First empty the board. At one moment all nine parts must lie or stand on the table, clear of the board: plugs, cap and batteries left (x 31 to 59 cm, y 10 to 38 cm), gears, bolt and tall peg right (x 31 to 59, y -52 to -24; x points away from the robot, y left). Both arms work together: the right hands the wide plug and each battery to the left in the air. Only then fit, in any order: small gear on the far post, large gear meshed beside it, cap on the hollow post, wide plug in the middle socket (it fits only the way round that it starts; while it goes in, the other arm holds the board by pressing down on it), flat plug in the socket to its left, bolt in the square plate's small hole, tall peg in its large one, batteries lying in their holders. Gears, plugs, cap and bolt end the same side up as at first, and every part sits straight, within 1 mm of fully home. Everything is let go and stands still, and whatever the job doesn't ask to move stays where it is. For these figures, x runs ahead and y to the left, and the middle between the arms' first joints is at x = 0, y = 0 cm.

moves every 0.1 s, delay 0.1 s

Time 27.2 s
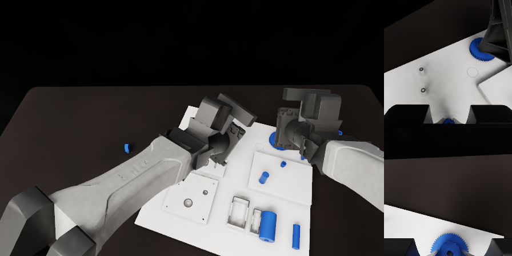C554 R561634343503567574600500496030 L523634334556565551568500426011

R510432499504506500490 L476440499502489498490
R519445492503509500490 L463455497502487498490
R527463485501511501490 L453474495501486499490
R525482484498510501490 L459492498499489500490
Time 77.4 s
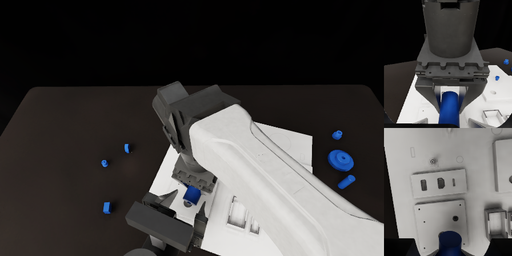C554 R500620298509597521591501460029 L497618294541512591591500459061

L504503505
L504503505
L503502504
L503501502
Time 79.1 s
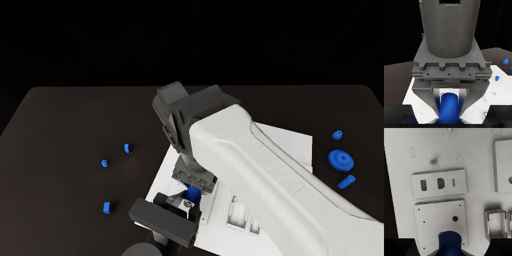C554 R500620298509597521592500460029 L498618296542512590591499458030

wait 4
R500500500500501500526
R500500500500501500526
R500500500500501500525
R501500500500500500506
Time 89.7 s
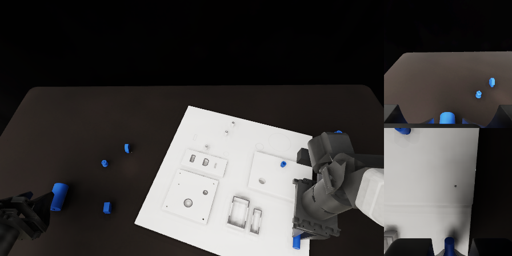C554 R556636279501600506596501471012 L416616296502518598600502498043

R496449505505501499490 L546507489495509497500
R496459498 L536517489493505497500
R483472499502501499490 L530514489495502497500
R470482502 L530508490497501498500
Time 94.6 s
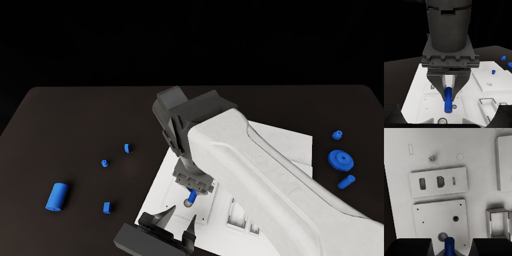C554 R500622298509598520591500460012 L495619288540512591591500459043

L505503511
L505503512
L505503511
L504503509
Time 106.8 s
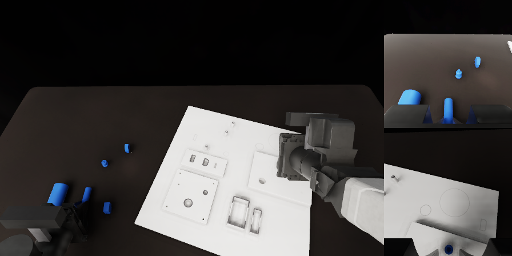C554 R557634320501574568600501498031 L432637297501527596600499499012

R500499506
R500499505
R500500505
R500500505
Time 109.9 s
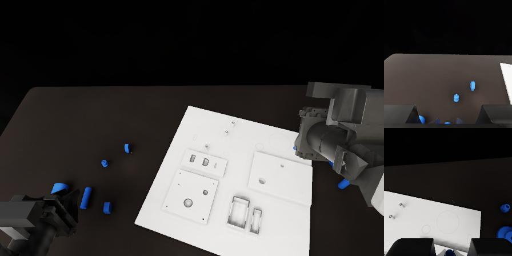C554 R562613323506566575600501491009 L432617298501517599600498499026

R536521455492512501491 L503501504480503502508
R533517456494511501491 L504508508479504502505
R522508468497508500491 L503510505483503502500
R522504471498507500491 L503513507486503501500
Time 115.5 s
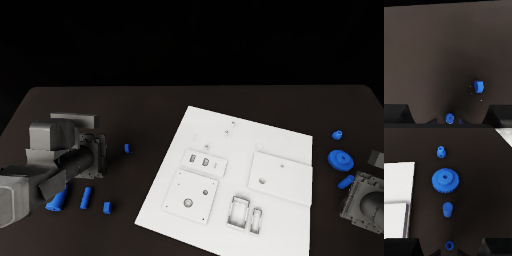C554 R588632295524574563593500464025 L437635324507568573600500490033

R501441504504500498500 L503507504
R503463510503500499511 L502507502
R504486514502499500511 L502506501
R504505515500500500507 L502505499
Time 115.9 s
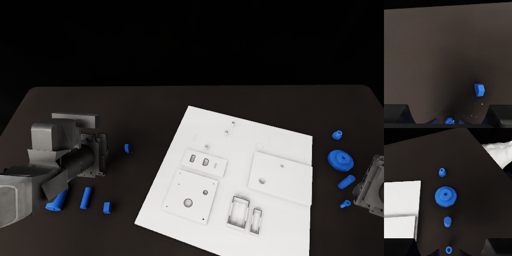C554 R589619297525570566593500464033 L437636325507567574600500490033

R504511516 L502505499
R505502518 L502506498
R506495520505500498500 L502506498
R506491521506500498500 L502506498
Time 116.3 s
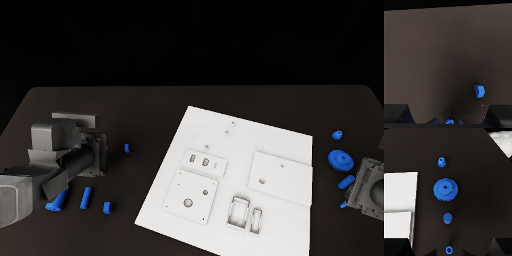C554 R589626297523575561593500464036 L437636326507566574600500490033

R506491521506500498500 L502505497
R506492521506500498500 L502504497
R506491522507500498500 L502502498
R506491523507500498500
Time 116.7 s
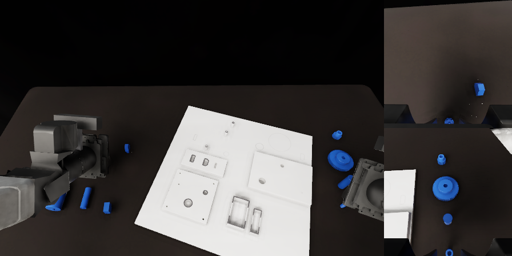C554 R590629298523577560593500464036 L438637325508567574599500490033

R506488522507500498500
R505486520507500498500
R505483519507500497500
R505483519508500497500
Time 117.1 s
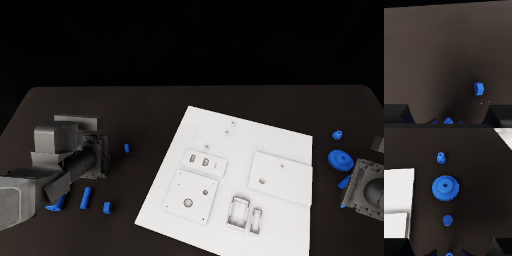C554 R590631298523577560593500464036 L438637325508567574599500490033

R505483519507500497500
R505483519507500498500
R504485516506500498500
R503491510504500499500
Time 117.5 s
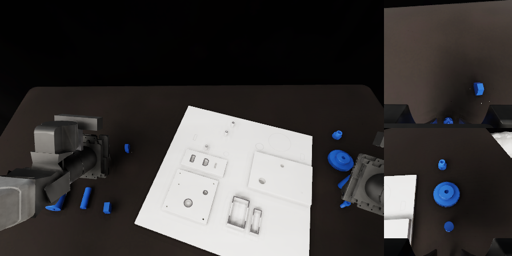C554 R591628302523574563593501464036 L438637325508567574599500490033

R501498503
R499502499
R499502499
R499502499
R500501499
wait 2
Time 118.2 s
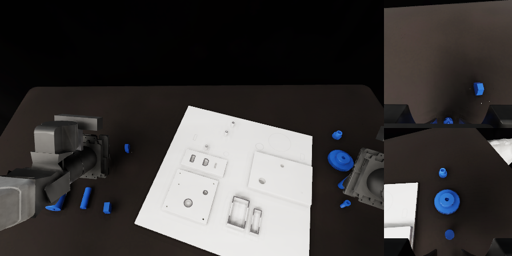C554 R591627304524572565593501464036 L438637325508567574599500490033

hold
R503505506 L500499500500499500467
R507509513 L500499500500499500467
R508514517 L499500500500499500480
R509514517 L499499500500500500490
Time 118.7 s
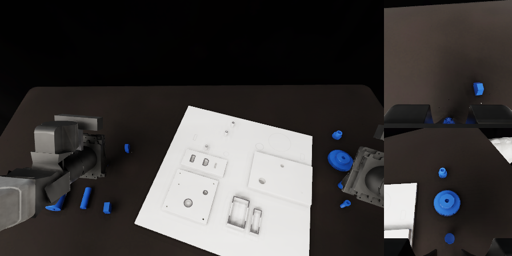C554 R592629306524573564593501464036 L438637325508567574599500490011

R508511513 L499499500500500500490
R507508510503500498500 L499500500500500500490
R505506507504500498500 L499485503502499500490
R504506505504500498500 L500470506503499499490
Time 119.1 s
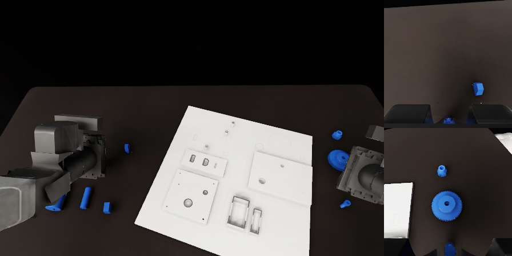C554 R593634309523574563593501464036 L438637325508567574599500490011

R504507502 L500466506504500499490
R502508498 L500452506505501499490
R501509496 L501442506506503499490
R500508495 L501441504506504499490
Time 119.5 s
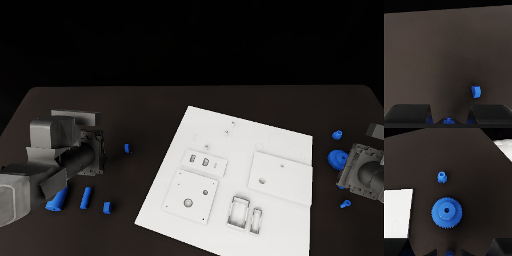C554 R594634311524571566593501464036 L438632326508566574599500489011

R500508494 L515451504506506498490
R499508494 L529465503506509498490
R499508493 L539477502505510498490
R499507494 L547485502504511498490
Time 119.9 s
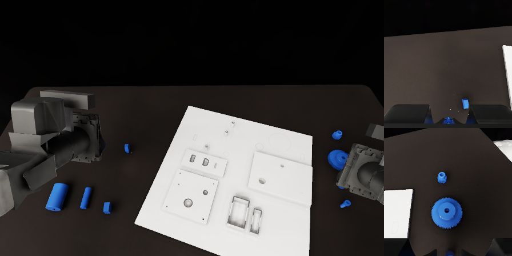C554 R594634311524571566593501464036 L443620328513561578599499484011

R500503497 L548486505505510498490
L546486509507509497490
L531489510506505498490
L532492511506504497490
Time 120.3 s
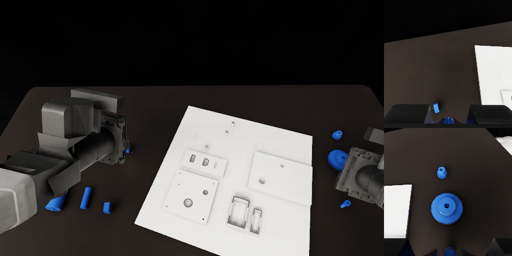C554 R594636310524572565593501464036 L458618327523559578596499472011

L535493512506504497490
L543492514507506497490
L534490513506504497490
L533489514507504497490
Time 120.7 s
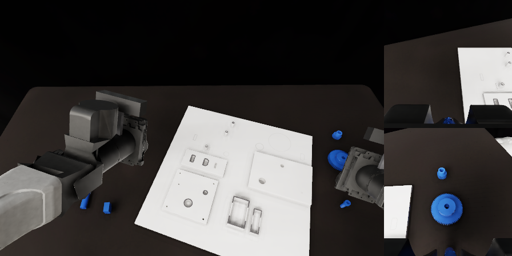C554 R594636310524572565593501464036 L470620328530557576593498464011

L533489515507503497490
L540490516508505497490
L532491513506503498490
L534490512506504497490
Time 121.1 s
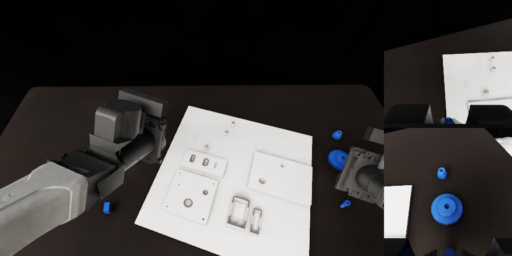C554 R594636310524572565593501464036 L481620330536554576591498458011

L534489514507503497490
L541488516508504496490
L533490513507503497490
L535492512507504497490
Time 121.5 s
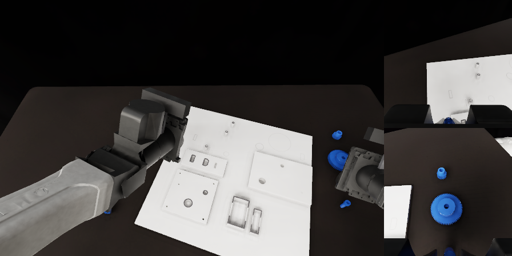C554 R594636310524572565593501464036 L492620332542550576588498452011

L533492513508504497490
L532491515508504497490
L528499512507503497490
L521504511505502498490
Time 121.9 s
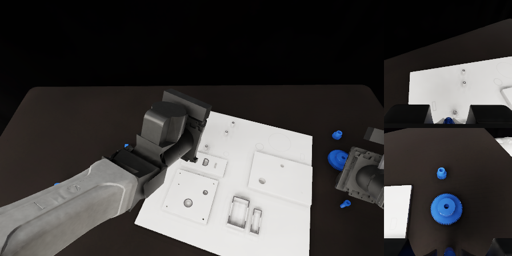C554 R594636310524572565593501464036 L503621333548546575585498447011

L514506511505500498490
L508506510504499499490
L505503509504499499490
L504501508504499499490
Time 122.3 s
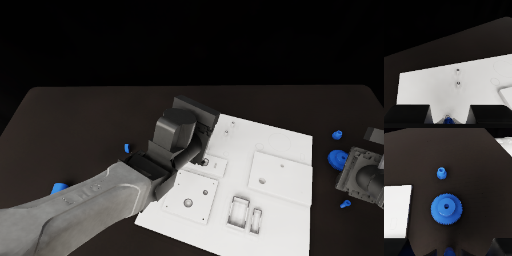C554 R594636310524572565593501464036 L506626334549545574584498446011

L503502508504499499490
L502505507503499499490
L501506505
L500508504
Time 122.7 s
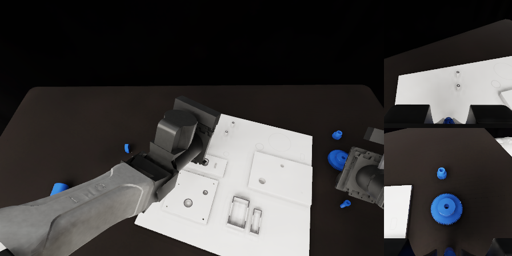C554 R594636310524572565593501464036 L507626335550543575584498445011

L499509503
L499509502
L499509501
L499507501
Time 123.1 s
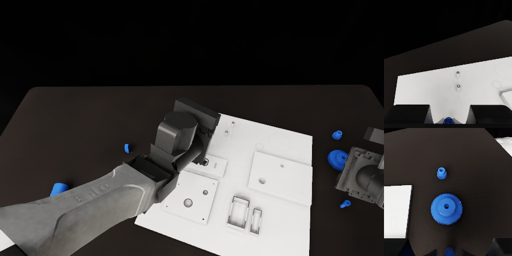C554 R594636310524572565593501464036 L508627335550542576584498445011

L499506502
L499505502
L498505501
L498504500
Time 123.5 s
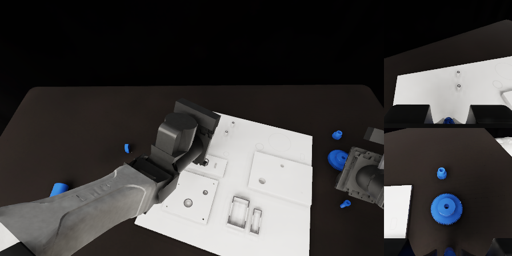C554 R594636310524572565593501464036 L508628336550542576584499446011

L499502500
hold
hold
hold
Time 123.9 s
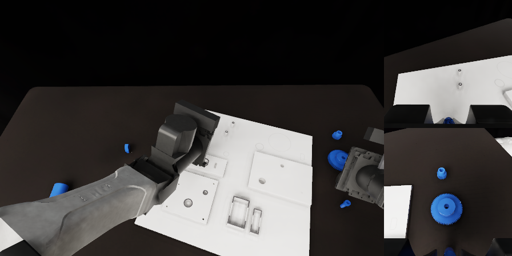C554 R594636310524572565593501464036 L507629336549542576584499446011

hold
L500503499499500501490
L499506498
L499506498
L498507497498500502490
L498508497497501502490
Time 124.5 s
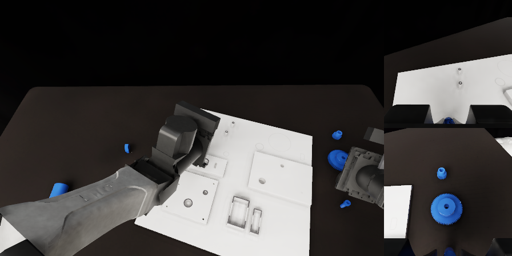C554 R594636310524572565593501464036 L507630335549543576584499446011

L499507497497501502490
L498509496496501502490
L498511495496501503490
L498510495496501502490
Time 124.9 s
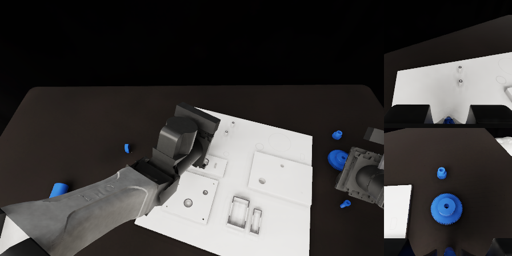C554 R594636310524572565593501464036 L507631335548544576584500446011

L498509495496501502490
L498509495496501502490
L498509495496501502490
L498509495496501502490
L498510495496501502490
L498509495496500502490
L498509495496500502490
L497509496496500502490
L497509496496500502490
L497508496496500502490
L497508496497500502490
L498508496497500502490
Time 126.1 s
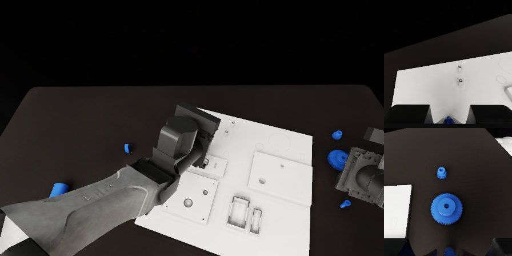C554 R594636310524572565593501464036 L507631335548544576584500446011

L497508496497500502490
L497508496497500502490
L498508496
L498508496
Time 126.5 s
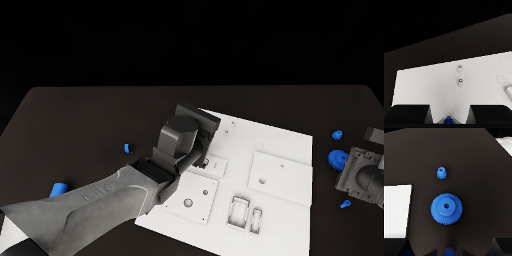C554 R594636310524572565593501464036 L507631335548545575584500446011

L499508498
L500508500
L501508501499500501490
L502508503
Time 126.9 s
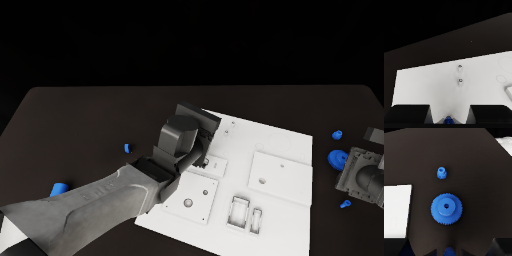C554 R594636310524572565593501464036 L507631335548546575584500446011

L502508503
L502508503
L501508502
L501508502
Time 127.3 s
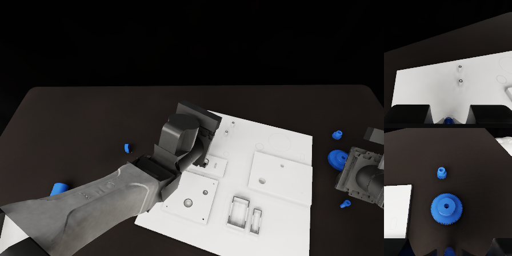C554 R594636310524572565593501464036 L507631335548546575584500446011

L501508502
L501508501
L501508501
L501508501
L501508502
L501508503
L502508503
L502508503
L502508503
L501507502
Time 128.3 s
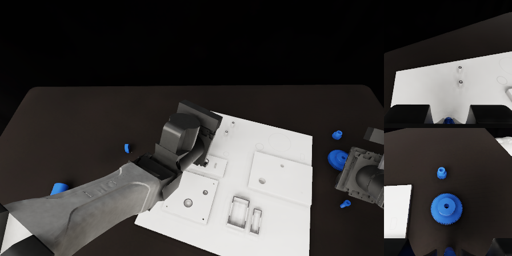C554 R594636310524572565593501464036 L508631336548546575584500446011

L500504501
L500504501
L500504501
L500504501
L500504500
L500503500
L500503501
L500503500
L500503500
L500503500
L500503500496500503490
L500503500491500505490
L500504500487500508490
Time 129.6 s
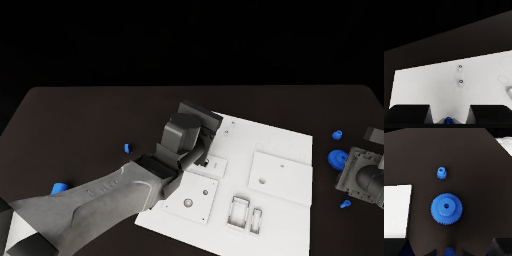C554 R594636310524572565593501464036 L508632336547548574584500446011

L499504499486500509490
L499503498486500509490
L498503498486500509490
L498504497490500506490
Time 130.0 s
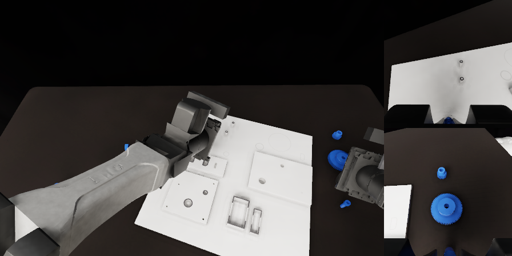C554 R594636310524572565593501464036 L508633337542562566584500446011

L498505497494500504490
L498504497
L498504498
L499504498
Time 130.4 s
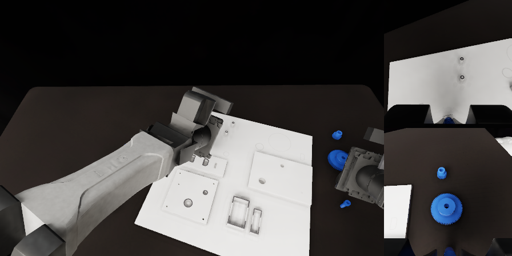C554 R594636310524572565593501464036 L508633337540567562584500446011

L499504498
L499504498
L499504498
L499504498
L499504498
R500500500500500500464 L503493505503500498515
R500500500500500500464 L507483511507500496515
R500500500500500500478 L507484511506500496515
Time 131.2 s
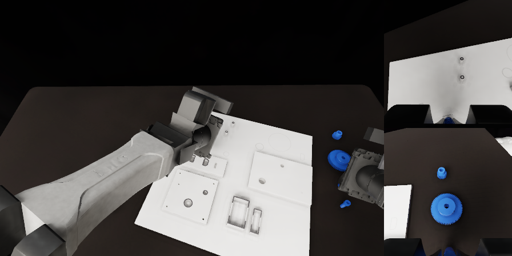C554 R594636310524572565593501464018 L508634336540568561584500446019

R500500500500500500487 L509478514509500494500
R500500500500500500487 L511469517511500493500
R500500500500500500487 L511469517511500493500
R501485503501500499490 L510469517511500493500
R502471505502500499490 L510470517511500493500
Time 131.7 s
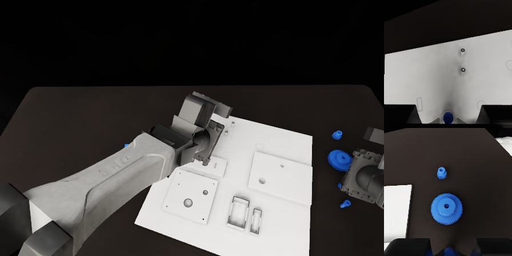C554 R594636310524572565593501464013 L507637335538571559584499446025

R503465507503500499490 L510470516510500493500
R501449506503497498490 L508457513510500494500
R498440503500493498490 L505444509509500494500
R481454497497489499490 L496436507510495494505
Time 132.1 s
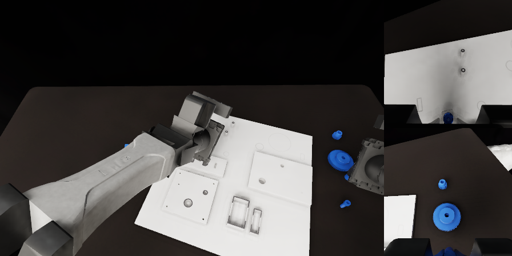C554 R594625312524570567594500465013 L507637335538571559584499446025

R465471493495486500490 L488430505511491494505
R453492487492484501490 L483429505511488493500
R452506487490485502490 L471448504510485494500
R460508488492488501490 L461470503508484495500
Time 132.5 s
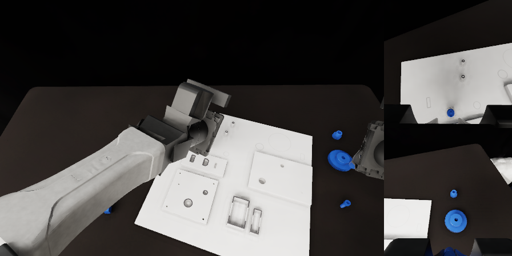C554 R587614312518571568597499476013 L505623334537566565587500450031

R469505489494491500490 L452488503506483496500
R478503491496494500490 L461489508507486496500
R473504491496493500490 L466482511509487495500
R467506490495492500490 L471474513511488494500
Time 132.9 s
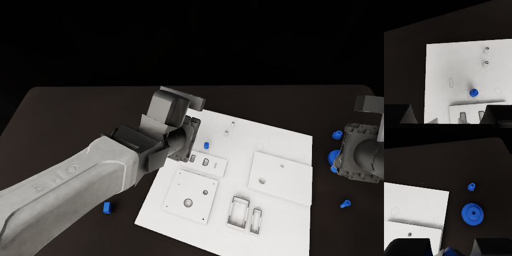C554 R578614311511574566599498485013 L490627331527570567593501462031

R458507488495489499490 L474469512512489493500
R452507487494488499490 L478468512513490494500
R452507486494488499490 L478470513512490494500
R464506487494492499490 L483472513511492495500
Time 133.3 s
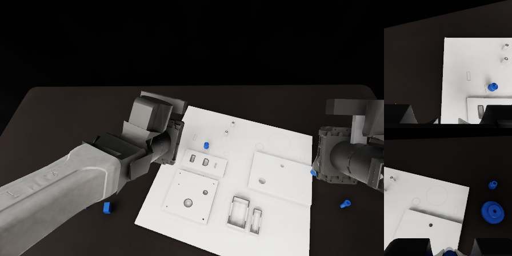C554 R565615309503577564600499497013 L481627329521568570595501470031

R466506486494492499490 L484475512511492495500
R465506486494492499490 L482476511510492495500
R459506486494491498490 L479477509510491495500
R464504488495492499490 L482475511510492495500
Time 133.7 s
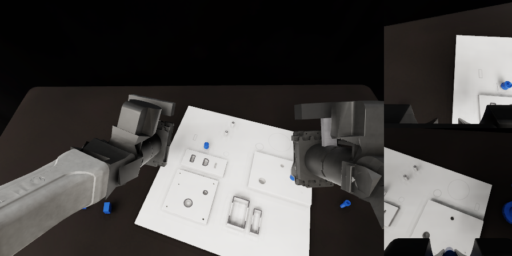C554 R553616306496580560600498509013 L476629328517568571597501475031

R465503489496493499490 L482474512511492496500
R465502491496493499490 L482474511511492496500
R460501492496492499490 L480476510511492496500
R465500495497493499490 L482476510510493496500
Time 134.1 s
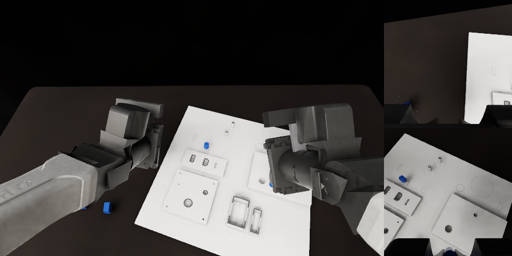C554 R541618303490583555598498520013 L469629327513568572598501481031

R465502497497493499490 L477478510510491496500
R465506496496493499490 L471480509510489496500
R460509494495492498490 L465482506510488496500
R465508494495493499490 L471481508510489497500
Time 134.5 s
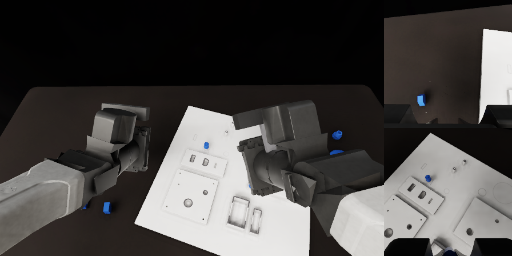C554 R529616302485584553595498530013 L462631326508568573599502488031

R464506495495493499490 L478479511511491497500
R464506495495493499490 L485477513512493496500
R458506495495491499490 L486477512512493496500
R464507494496492499490 L489476512512494496500
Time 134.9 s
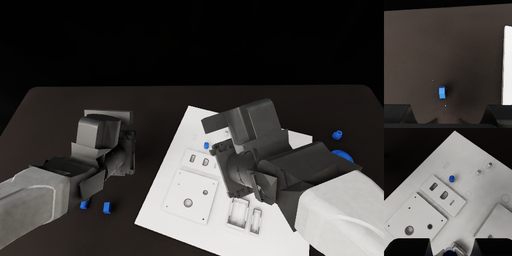C554 R517617300480586548592499540013 L454633324502568573600502495031

R464508493495492498490 L492474514512495497500
R463509493495491498490 L496474514511496497500
R461509494494491499490 L499473514511497497500
R464515493495492499490 L499474513510497497500
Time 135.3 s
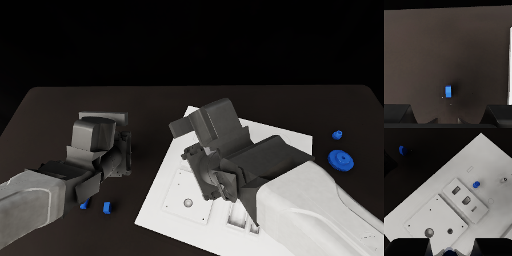C554 R505618299476587543587500549013 L452634324501567574600502497031

R472520493495494499490 L499474513510497497500
R481521494496497499490 L499477512509498497500
R487522497497498500490 L499484509507498498500
R490520499 L499494505503499499500
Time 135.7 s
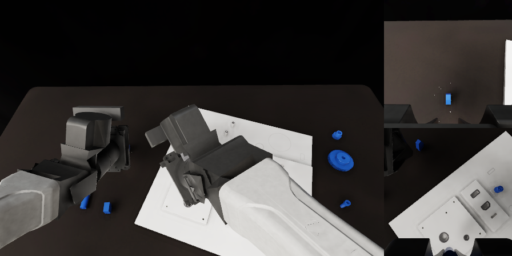C554 R498622297475589538584500555013 L452628327501562579600500499031

R492519501
R494519500 L500505498
R494520498 L500505498
R495520498 L500505498
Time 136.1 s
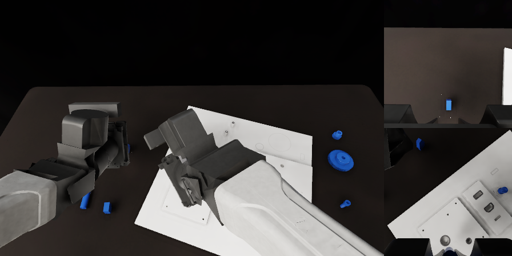C554 R497624297474589538583500555013 L451626328501559581600499500031

R495519498 L500505498
R495520498 L500505498
R495521498 L500504498
R495520498 L500504498
